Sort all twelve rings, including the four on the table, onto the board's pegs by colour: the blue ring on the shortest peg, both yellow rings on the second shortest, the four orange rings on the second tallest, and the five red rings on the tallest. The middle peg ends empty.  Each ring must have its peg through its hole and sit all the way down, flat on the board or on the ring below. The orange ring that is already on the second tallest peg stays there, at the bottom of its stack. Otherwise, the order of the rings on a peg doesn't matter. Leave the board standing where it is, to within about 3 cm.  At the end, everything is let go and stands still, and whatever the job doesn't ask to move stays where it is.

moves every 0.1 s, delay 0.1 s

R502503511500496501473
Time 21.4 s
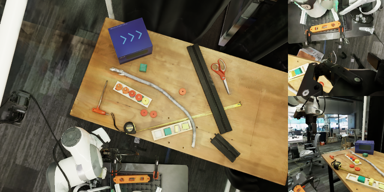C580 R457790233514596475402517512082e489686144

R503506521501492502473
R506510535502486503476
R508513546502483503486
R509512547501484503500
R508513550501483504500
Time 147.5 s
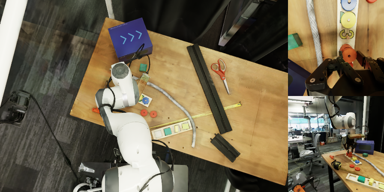C580 R479830318500600499454499411035e499701220

R500505500
R500505500
R499503501
R499502501
hold
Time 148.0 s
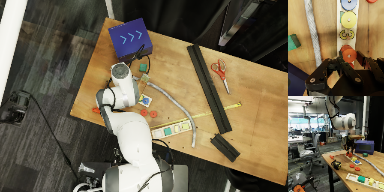C580 R480831317501600498454499411035e499701221

hold
R499500501502501501520
R500499501502501501520
R500492499501500500519
R500485498501500500511
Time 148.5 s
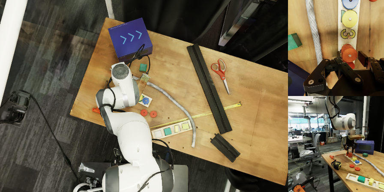C580 R479831318500600499454500411049e499701220

R508478491
R515472484
R526476473
R535482462
R529488463
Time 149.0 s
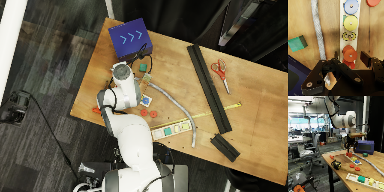C580 R485826316502600501453502412055e500698216

R529491461498500502500
R529492461
R532493459
R526493465
R527493464
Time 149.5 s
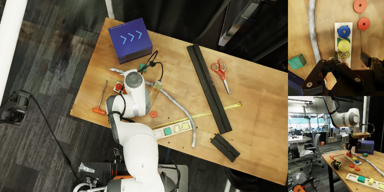C580 R497826306502600499452500412055e501694209

R528492463501500502500
R532493460
R526492465
R527493464
R528494463
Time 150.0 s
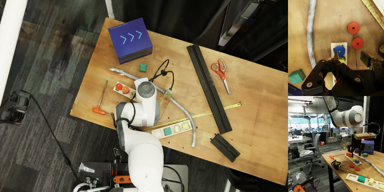C580 R508825296502600499452500412055e502690203

R523495468
R521506471501500502500
R517515474
R510515479
R505519485
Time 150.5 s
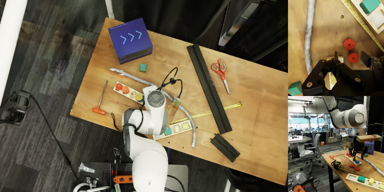C580 R517829288502600499451500413055e503689199

R501521492
R500523495
R500518496
R501516497
R502513497
